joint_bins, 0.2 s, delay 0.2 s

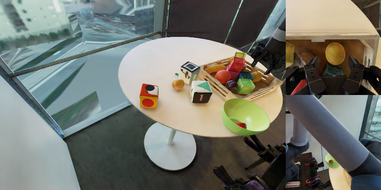R joints -231 -65 101 -125 -90 49, 480 -375 84, -1 1 -100, -99 17 1, 62. Camera 320 451 501, 58 -38 -72, -55 -84 0

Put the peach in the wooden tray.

128 126 126 133 127 129 239
